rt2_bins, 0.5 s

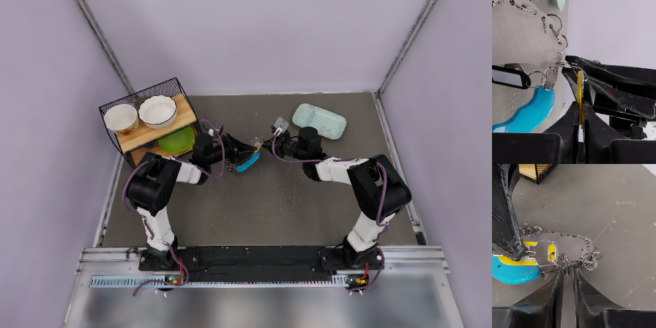R 387 -31 125, 54 81 -22, 84 -53 8, 11. L 362 17 135, 50 -85 -16, 9 -14 99, 4. Camera -165 16 960, 49 3 -87, 0 -100 -3

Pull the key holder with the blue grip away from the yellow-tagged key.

0 128 129 128 129 128 128 226 128 128 128 128 128 128 255
